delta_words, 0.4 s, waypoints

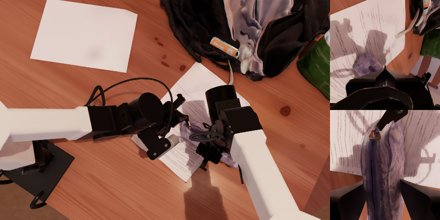R 130 697 80, 0 100 -1, 52 1 86, 44. L 50 666 135, 73 66 17, 56 -72 41, 2. Camera 752, 1 97 23, 100 -1 0

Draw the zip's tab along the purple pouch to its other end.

R left 2 away 2 tipaway 0 open 39 L up 1 near 1 tipaway 0 open 13
